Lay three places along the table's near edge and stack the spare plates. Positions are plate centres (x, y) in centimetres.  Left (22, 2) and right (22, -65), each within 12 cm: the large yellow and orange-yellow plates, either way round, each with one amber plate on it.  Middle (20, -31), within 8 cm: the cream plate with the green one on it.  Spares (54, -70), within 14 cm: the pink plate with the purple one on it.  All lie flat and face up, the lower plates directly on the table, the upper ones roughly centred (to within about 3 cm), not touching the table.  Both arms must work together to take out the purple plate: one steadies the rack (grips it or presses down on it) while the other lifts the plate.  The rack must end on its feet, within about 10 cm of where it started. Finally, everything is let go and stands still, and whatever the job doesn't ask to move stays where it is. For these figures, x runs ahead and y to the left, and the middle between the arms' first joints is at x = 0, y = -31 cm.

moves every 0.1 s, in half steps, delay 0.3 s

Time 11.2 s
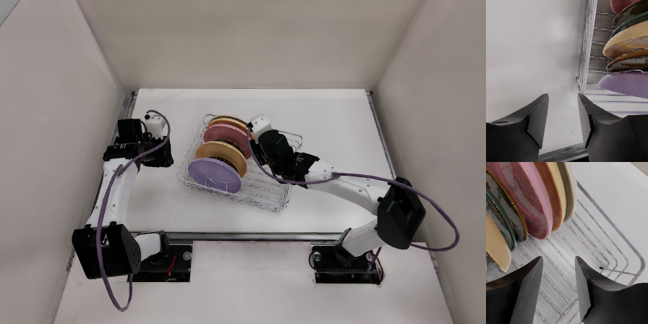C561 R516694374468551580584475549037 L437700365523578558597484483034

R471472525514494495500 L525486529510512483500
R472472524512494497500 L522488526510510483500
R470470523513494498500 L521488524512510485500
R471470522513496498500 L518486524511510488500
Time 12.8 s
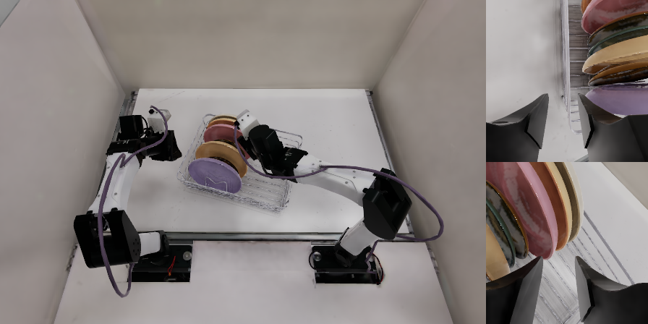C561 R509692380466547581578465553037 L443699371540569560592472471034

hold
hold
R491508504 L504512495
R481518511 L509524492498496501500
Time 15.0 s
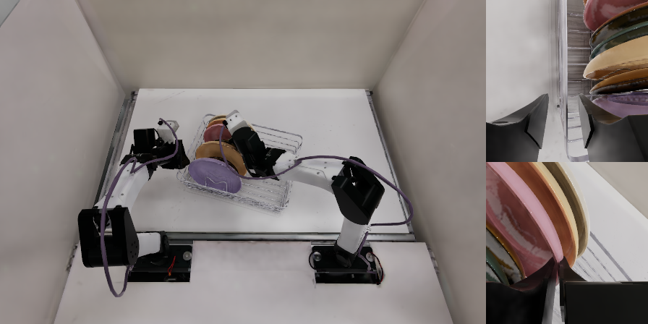C561 R504698388480542588581457539005 L448711371540568562592471473034

R499484496508502502496
R497472488516502499496
R495452482522502497496
R495440479524500496496
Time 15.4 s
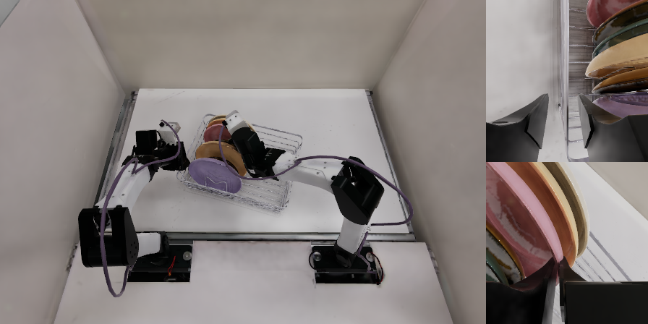C561 R504698388480542589581457539005 L448713370538569561593472474034

R498426479522500497496
R500414483518498498496
R504394488516498502496
R504374492515496504496
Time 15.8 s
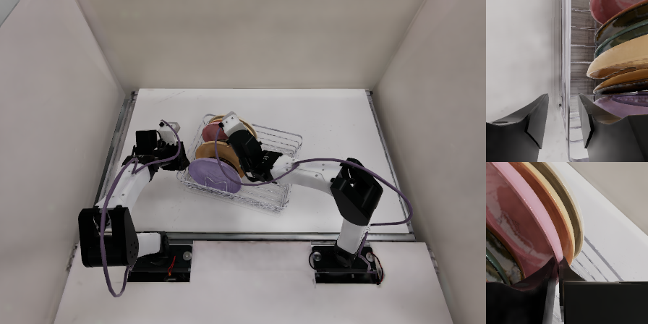C561 R503695387483536592581452534005 L448713370537570561593473475034

R506360494513498508496
R509360492509498506496
R512398489505498504496
R513416487
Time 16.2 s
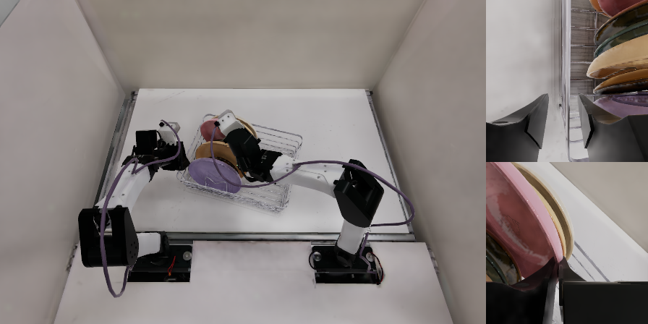C561 R501686386484530594579447531004 L448713370537570562593473475034

R517432486
R515432487
R514438488
R514444488
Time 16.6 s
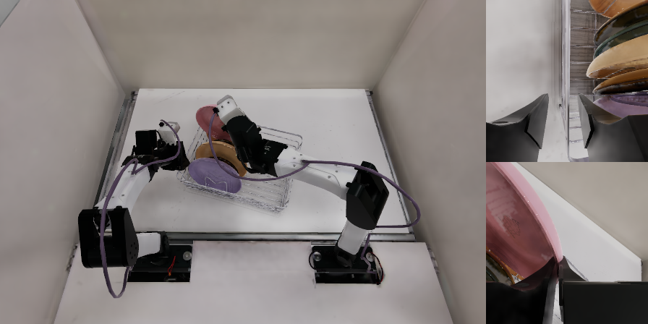C561 R501673387483527595581449529004 L448713370537569562593473475034

R515450487
R514448488
R511446488
R512448489
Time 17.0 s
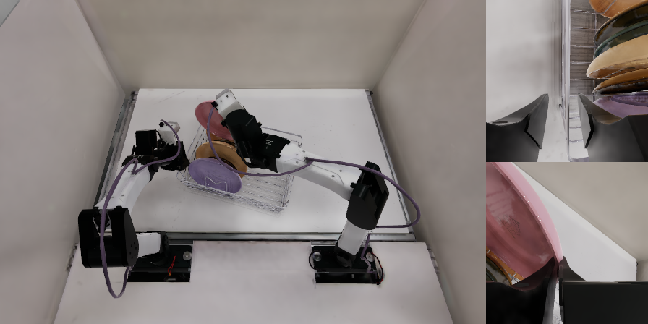C561 R501667387483528595580448530004 L448713370537569562593473475034

R512454489500498500496
R512456489
R512460489
R510470490
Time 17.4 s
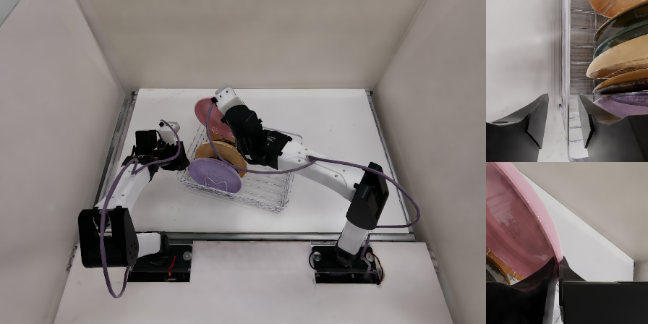C561 R501663387483528595580448530004 L448713370537569562593473475034

R510480490
R510482490
R509482492
R509480492
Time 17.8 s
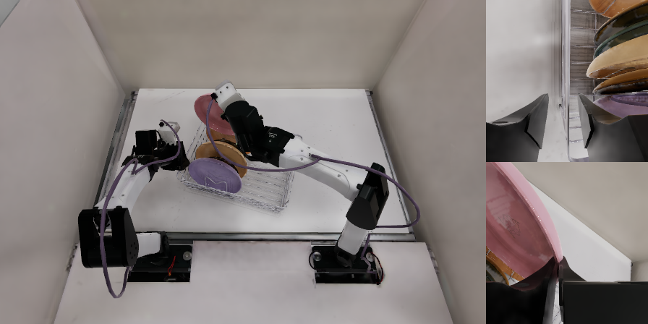C561 R501660386483528594580448530004 L448713370537569562593473475034

R507480493
R507478493
R506478494
R504478495503498505496
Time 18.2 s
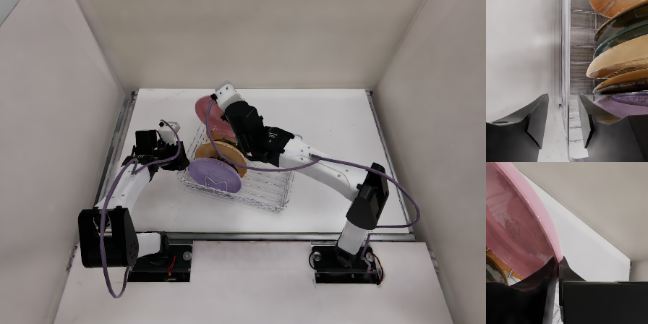C561 R501660386483529594579447530004 L448713370537569562593473475034

R501484497
R497494499
R496504501
R494508502
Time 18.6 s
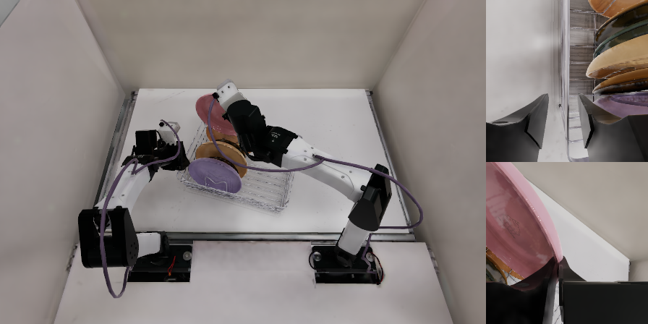C561 R503658385483528594580448530004 L448713370537569562593473474034

R494508502
R494508502
R494508502
R496508501
R497508502
R497508502
R497508502
R498508501
R498510501
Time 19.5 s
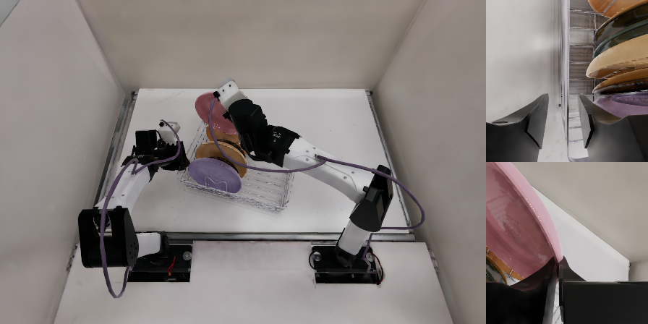C561 R503656385482527595580448530004 L448713370537569562593473474034

R498510501
R516500499488510508496 L504502499500500500466
R531492496478518517496 L506502498500502500466
R553484496470524527496 L506500498500502500479
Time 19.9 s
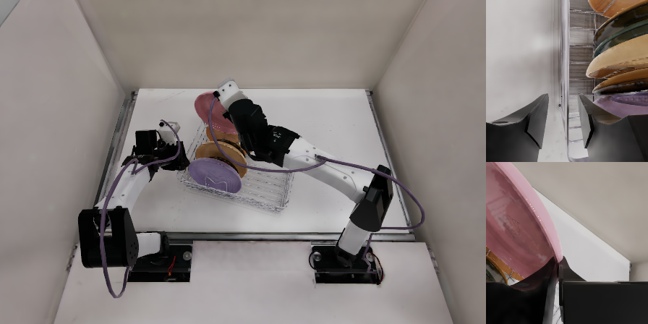C561 R502656385482527595580449530004 L448713370537569562593473474034

R568482497466530535496 L498502501
R588500501464532536496 L496502501
R597516500463532537496 L496502501
R601522496464530539496 L496498501498496501496
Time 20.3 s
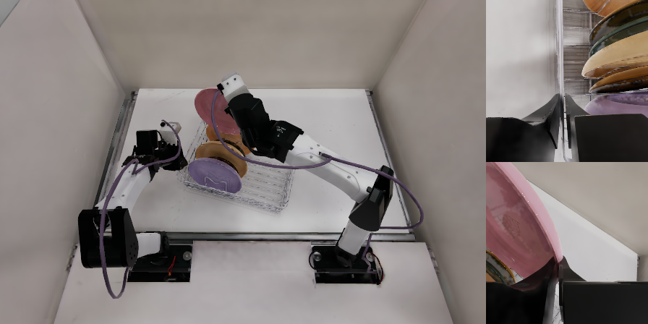C561 R503653384483531594584456530004 L449713370539569561592472473005

R605514494470528545496 L494494499498492501496
R605508494476528547496 L496494498498490501496
R602516494481528547496 L495496496498488501496
R594532497480526542496 L494494494498484501496
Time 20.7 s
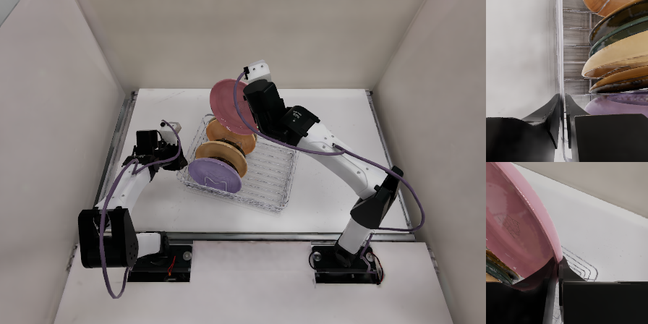C561 R517656387491545589595477521004 L449713370539569561592472473005

R585548500479526541496 L494496494499480498496
R577554506481524540496 L492494496499478498496
R573552508484524540496 L491494497499476498496
R570546511486524541496 L490494500499474498496
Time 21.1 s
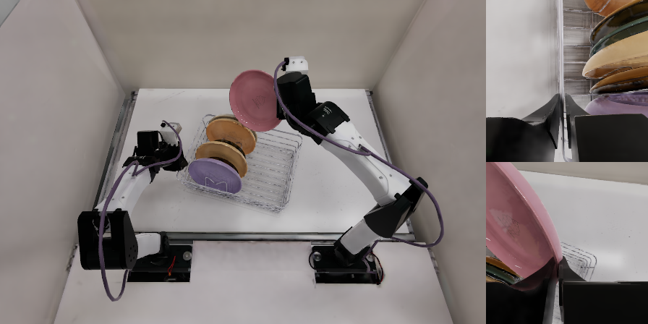C561 R533657388494550586600499507004 L449713369537569562593473474005

R567540513492526542496 L490494500499472498496
R565538514494526541496 L488496501498470497496
R563540515494526541496 L487494502499468496496
R562542516493526539496 L487494502499466496496
